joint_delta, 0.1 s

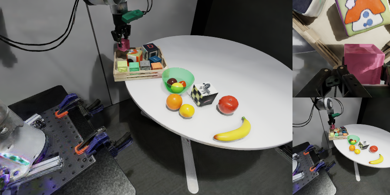R joints 16 44 14 -93 -15 135 -66, 606 327 108, 1 -1 -100, -97 -24 -1, 50. Camera 155 -388 493, 47 53 -71, 75 -66 0

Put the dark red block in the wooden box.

R503541494511492544500460
